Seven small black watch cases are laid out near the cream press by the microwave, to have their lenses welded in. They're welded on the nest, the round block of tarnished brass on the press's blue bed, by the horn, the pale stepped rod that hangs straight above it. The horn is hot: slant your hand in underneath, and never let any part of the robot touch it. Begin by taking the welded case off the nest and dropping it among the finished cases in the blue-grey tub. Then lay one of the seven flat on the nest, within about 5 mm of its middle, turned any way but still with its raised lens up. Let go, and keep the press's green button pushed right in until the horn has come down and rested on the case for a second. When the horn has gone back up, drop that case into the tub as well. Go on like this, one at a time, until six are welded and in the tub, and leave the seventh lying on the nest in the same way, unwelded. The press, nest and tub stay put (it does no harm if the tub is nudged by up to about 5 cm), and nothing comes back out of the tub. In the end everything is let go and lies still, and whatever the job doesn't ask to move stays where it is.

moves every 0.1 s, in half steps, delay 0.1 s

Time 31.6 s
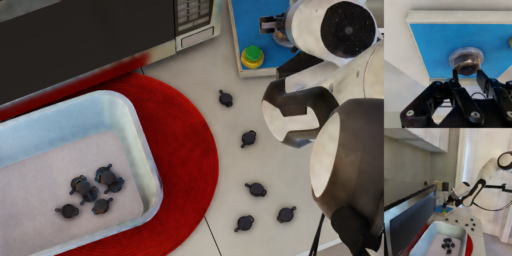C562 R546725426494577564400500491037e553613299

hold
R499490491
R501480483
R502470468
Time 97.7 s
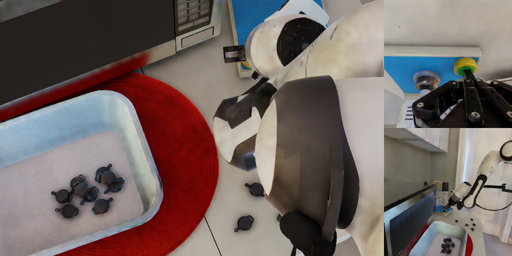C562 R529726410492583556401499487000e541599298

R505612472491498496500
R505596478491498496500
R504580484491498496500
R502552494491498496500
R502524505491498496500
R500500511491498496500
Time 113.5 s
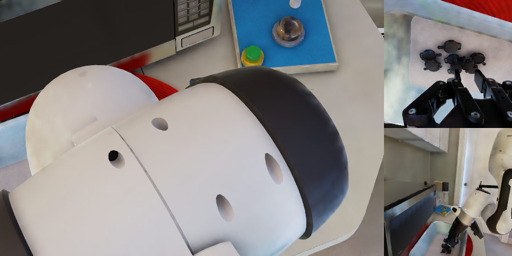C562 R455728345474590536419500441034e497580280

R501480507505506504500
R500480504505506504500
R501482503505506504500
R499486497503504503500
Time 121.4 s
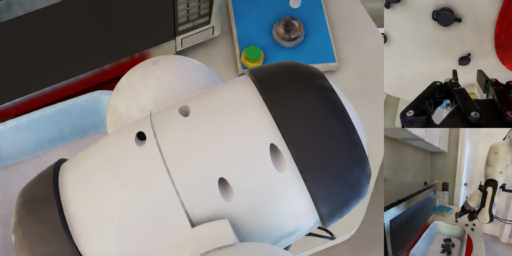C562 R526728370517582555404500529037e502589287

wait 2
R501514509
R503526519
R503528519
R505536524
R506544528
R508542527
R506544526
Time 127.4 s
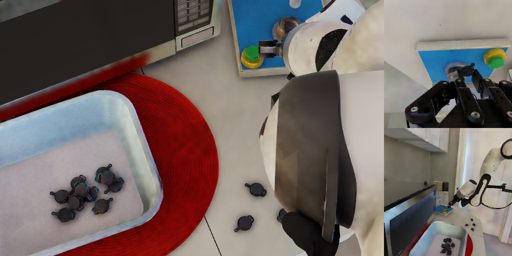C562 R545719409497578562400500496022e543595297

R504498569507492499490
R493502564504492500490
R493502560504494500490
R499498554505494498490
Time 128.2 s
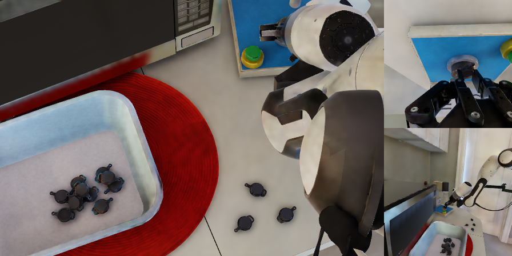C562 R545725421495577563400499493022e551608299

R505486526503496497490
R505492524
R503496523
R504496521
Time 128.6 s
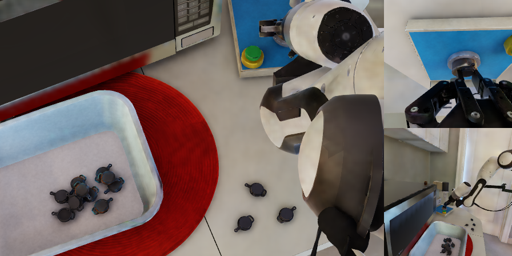C562 R545725424495577564400499494022e551610299

R504496517
R506496511
R505496509
R504496506
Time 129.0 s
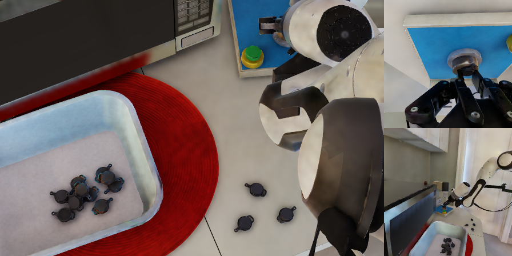C562 R545725425495576565400499494022e551611299

R504496506
R504496506
R504496506
R504496506
R506488502
R504480500
R505478493
R506476485
R506476485
R506476485
R506476485
R506480490
R505484493
R502490496
R496500498
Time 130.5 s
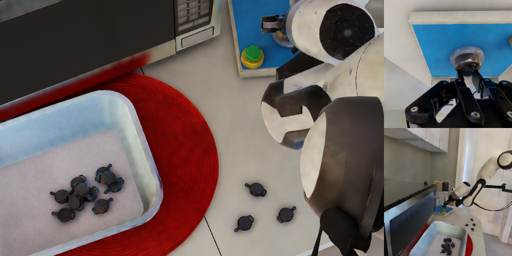C562 R547724425496576565400501493021e551611299

R494504500
R492508503
R492508503
R495508502
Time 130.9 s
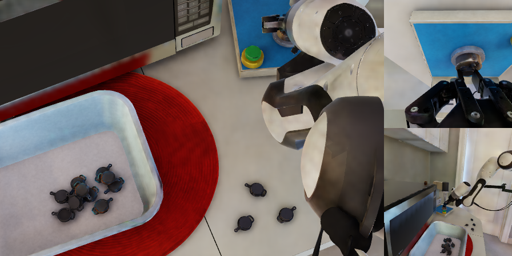C562 R547724425496576565400501492021e551611299

R497508503
R497506503
R497506503
R496506505
R498504504
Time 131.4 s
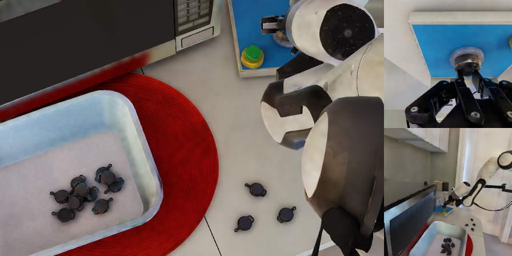C562 R546724425495576565400501492021e551611299

R500504504
R502502505
R500502504
R498500504
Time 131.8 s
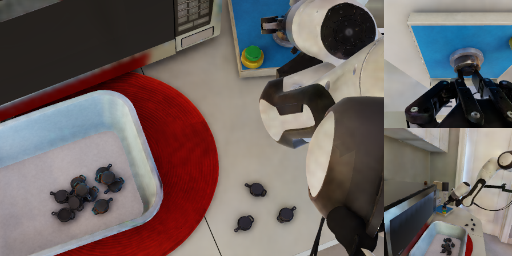C562 R546725425495577564400500491021e552612299

hold
hold
hold
hold
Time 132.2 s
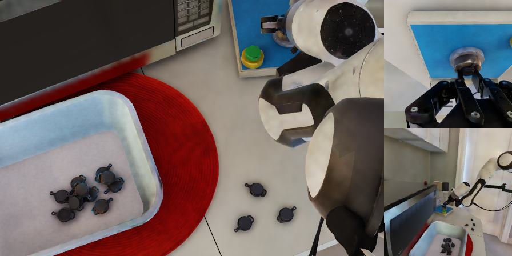C562 R546725426495576564400500492021e552612299

R498500499500500500516
R498500499500500500516
R498500499500500500516
R498500499500500500507
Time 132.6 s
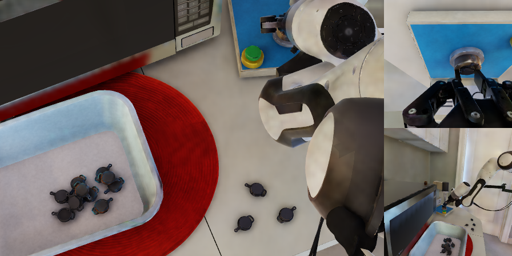C562 R546725426495576564400500492033e552612299

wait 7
R503492493
R504482484
R504472469
R504462454
R493452434497498501500
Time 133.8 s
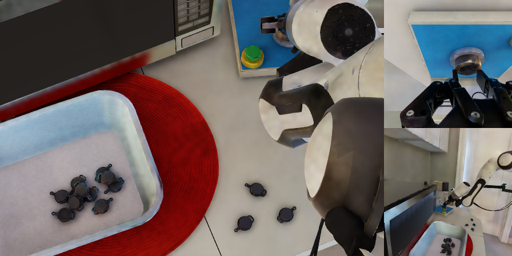C562 R546724425495576565400501491037e552611299

R482446417493498501500
R459456422488498502463
R444468431484500502463
R436480445484500502466
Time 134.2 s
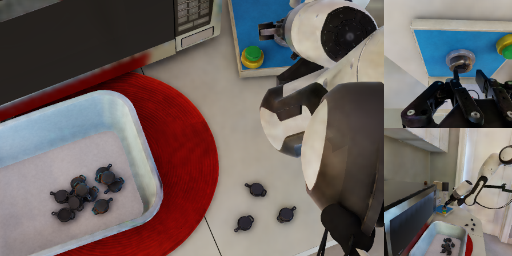C562 R543720419494578563401502489029e550603298

R453488457486502503476
R463492463487502501486
R474494468487502501495
R477494471488502502500
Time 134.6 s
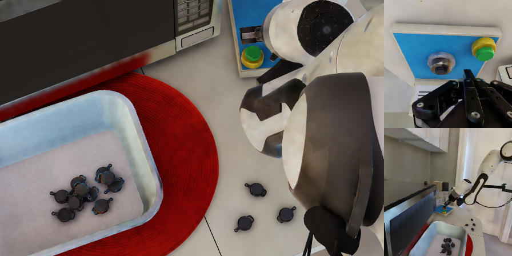C562 R535720416493581559401501487000e546599298

R476492475488502502500
R477490477490502502500
R483488478493502501500
R482488480493502501500
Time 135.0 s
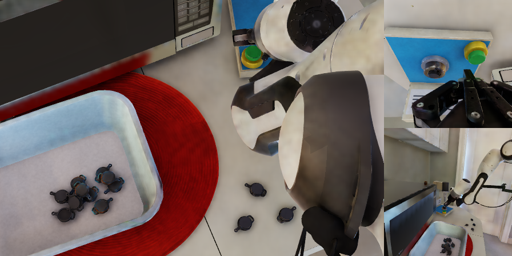C562 R532721415493583556401501486000e545598298

R483488478493502501500
R481490479491502501500
R484488480493502501500
R491486481493504501500
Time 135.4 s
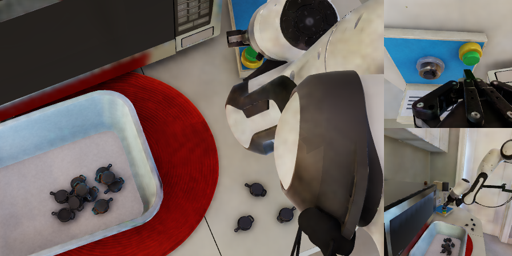C562 R530722414493584555401501485000e544598298

R496486483496504500500
R498486484496504500500
R498486484
R501486483
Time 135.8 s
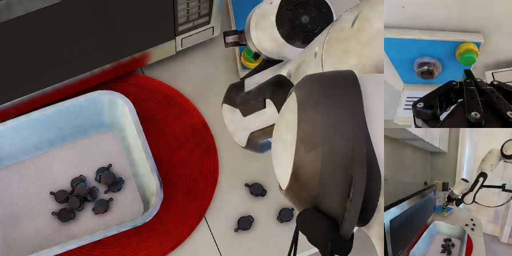C562 R529722414493584554401501485000e544597298

R502486486
R501490487
R502494490
R500500494
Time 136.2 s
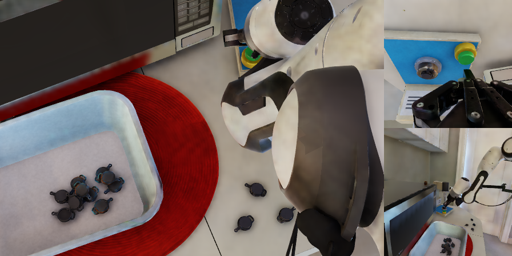C562 R529720412493585553401500487000e544595297

hold
hold
R500502504
R500502506
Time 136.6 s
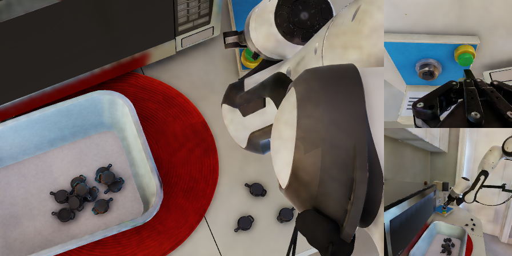C562 R529720411494585552401501487000e543594297

R500502506
R500502506
R500502506
R500502506
R500502506
R500502506
R500502506
R500502506
R500502504
R500504504
R499504502
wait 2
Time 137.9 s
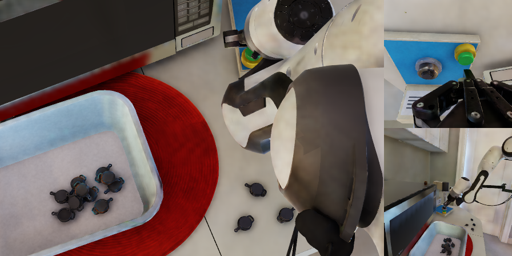C562 R529720412494585552401501487000e543594297

hold
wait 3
R500512504
R499526508
R499532508
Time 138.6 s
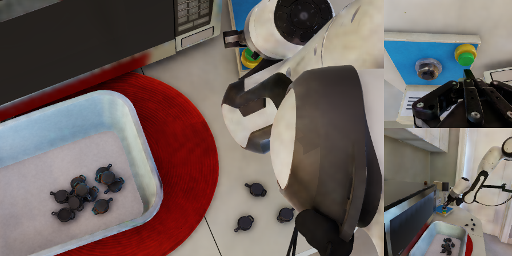C562 R529720412494585552401501487000e543595297

R499532508
R499528508
R499522508
R497518507
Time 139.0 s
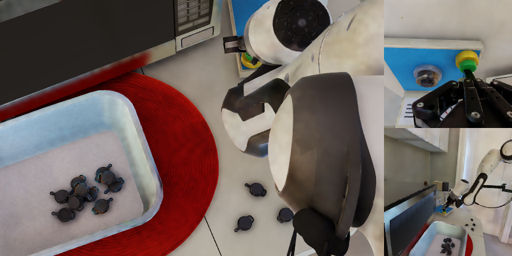C562 R529725412494585552401501487000e543599298

R498522504
R498528499
R498534495
R499540487
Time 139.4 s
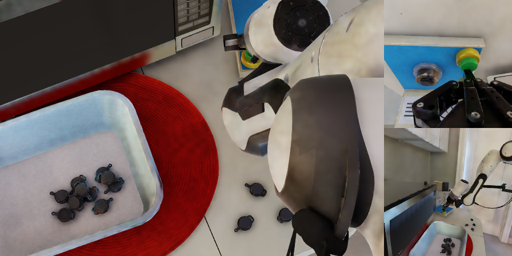C562 R529725414493585553401500487000e543600298

R500548478
R501554472
R501560466
R501566461
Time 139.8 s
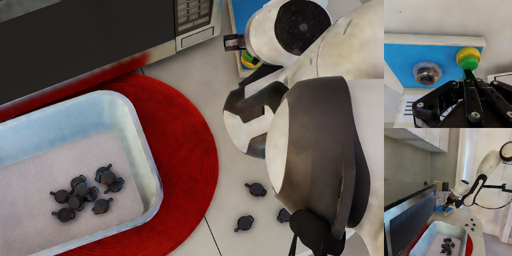C562 R529725414493583555401501486000e543600298

R502570460494500500500
R502574458492502499500
R502580458489502500500
R503584456487502499500
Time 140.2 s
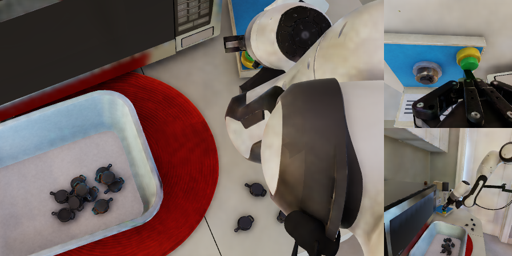C562 R529725414492582557401500486000e542601299

R504590454487502499500
R503594451487502499500
R504598450487502499500
R504604448487502499500
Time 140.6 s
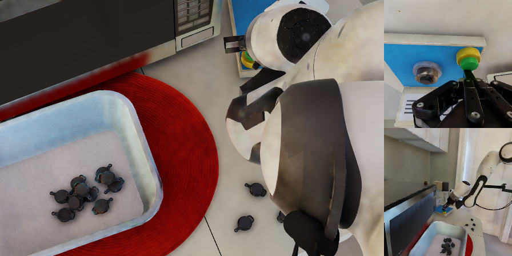C562 R529725414492581557401500486000e542601299

R505608446486502496500
R505614446486502496500
R504618443484502498500
R505624441482502497500
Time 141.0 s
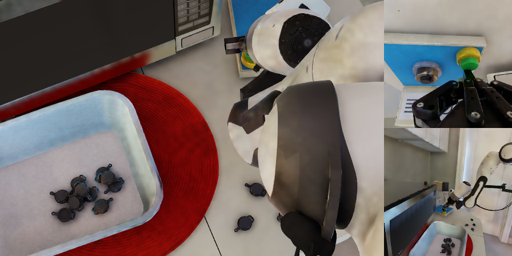C562 R529725414491580559401500486000e542601299

R506628440482502497500
R506628440482502497500
R506628440482502497500
R506626440480504496500
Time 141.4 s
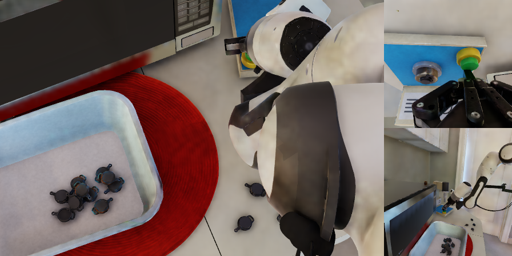C562 R529725414491580560401500485000e542602299

R506624440480504496500
R506622440480504496500
R506618440480504496500
R506614440480504496500
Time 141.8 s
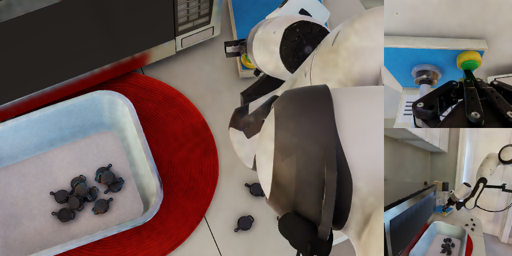C562 R529726414491580560401500485000e542603299

R506612440480504496500
R506612440480504496500
R506612440480504496500
R506612440480504496500
R506612440480504496500
R506612440480504496500
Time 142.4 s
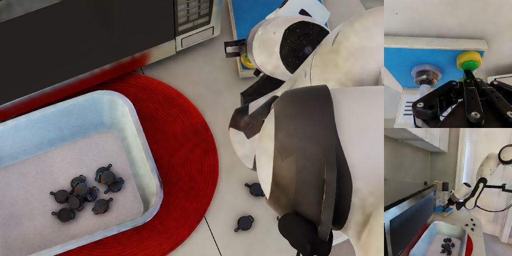C562 R529726414491580560401500485000e542603299

R506612440480504496500
R506612440480504496500
R506612440480504496500
R506612440480504496500
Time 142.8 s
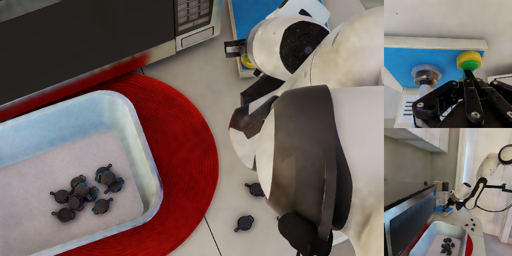C562 R529726414491580560401500485000e542603299

R506612440480504496500
R506614440480504496500
R506612440480504496500
R506612440480504496500
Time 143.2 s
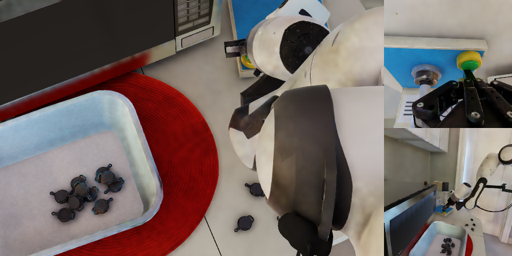C562 R529726414491580560401500485000e542603299

R506614440480504496500
R506612440480504496500
R506612440480504496500
R505596446480504496500
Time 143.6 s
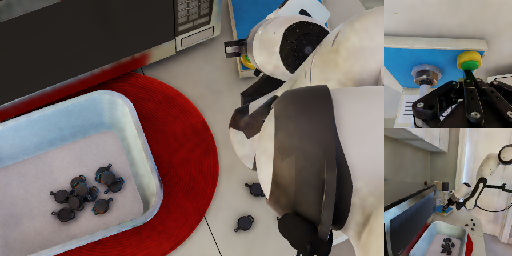C562 R529726414491580560401500485000e542603299

R505580452480504496500
R503552462480504496500
R500524474480504496500
R500498478480504496500
R499476482482502497500
R515464480490500498533
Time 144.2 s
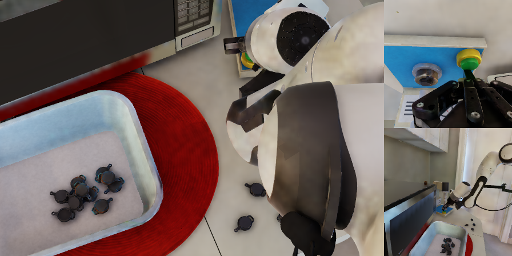C562 R529725414492582557401500487000e542602299

R530454475498498499533
R558458470507494499530
R570464466513492501521
R573472465517492501512
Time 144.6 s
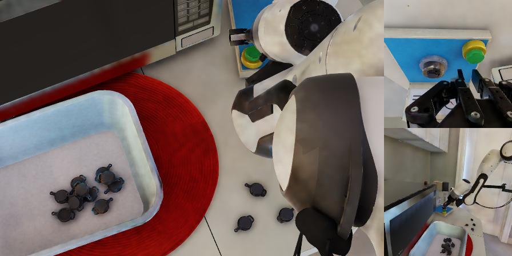C562 R533721415493581558401500488026e545599298

R555482466513492501500
R542484472511492500500
R530484480511492500500
R528484485511492500500
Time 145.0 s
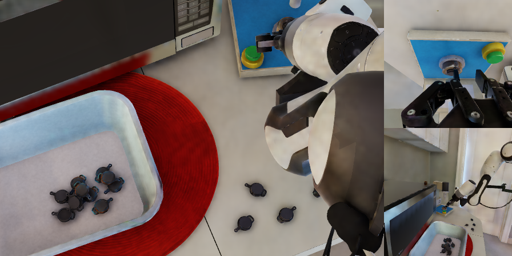C562 R543719413491577564401499486033e551598297

R525488487511492500500
R522492488509494499500
R516494487507494499500
R509496495507494499500
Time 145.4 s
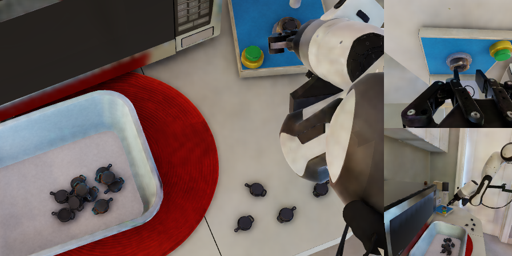C562 R547717412489574567401499485033e554599296

R504496502507494499500
R503496508507494499500
R504496510507496499500
R505494509507496499500
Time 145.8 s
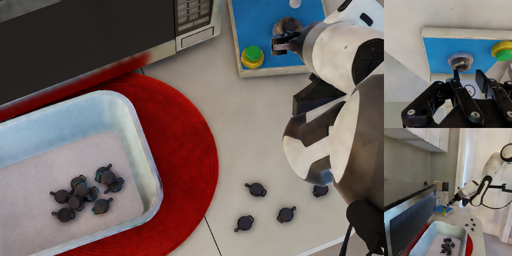C562 R548717413489572568401499485033e555600296

R503496508505496498500
R503496503505496498500
R503496503505496498500
R503496503503496497500
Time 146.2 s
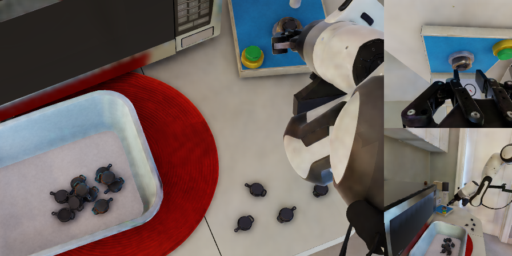C562 R548717413488572569401499484033e555600297

R504498502
hold
hold
hold
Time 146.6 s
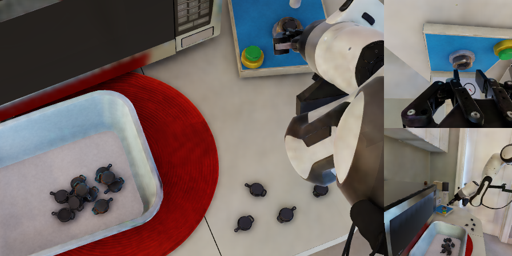C562 R548717413488571569402501482033e555601296

hold
hold
hold
hold
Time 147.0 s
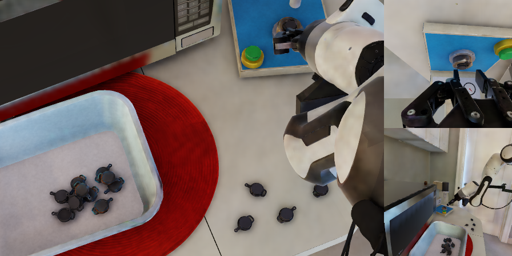C562 R548717414488571570402500483033e556601297

hold
R496508514
R493514527
R492522540
R496528546
R499530543
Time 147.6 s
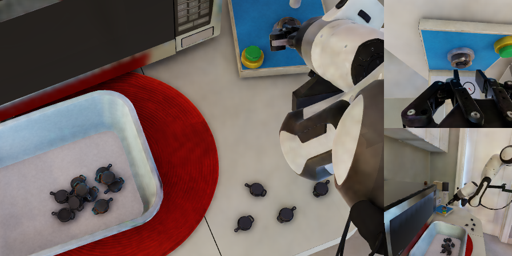C562 R547718416488570570402500483033e556603297

R503528540
R503526534
R503522529
R502518522
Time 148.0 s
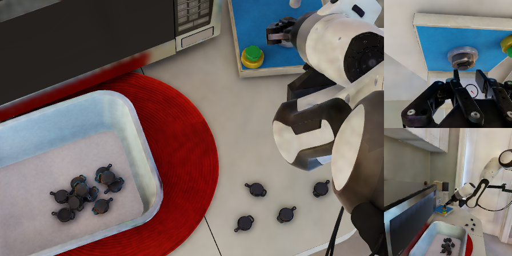C562 R546721421488570571401499484033e557609298

R503518519
R503518514
R504520512
R502520512
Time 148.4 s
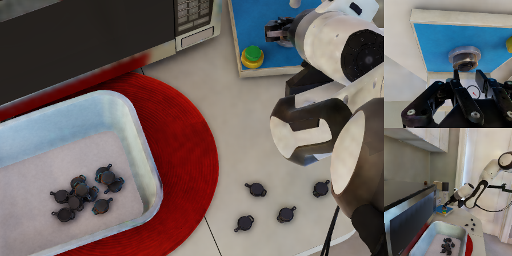C562 R546722424488569571401499484033e557613298

R501516507
R502514505
R503510503
R504508502
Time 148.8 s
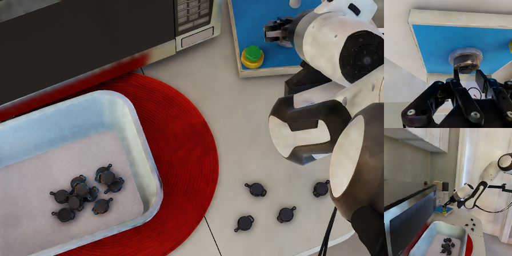C562 R546724425488569571401499484033e557615298

R502506501
R503508499
R502506501
hold
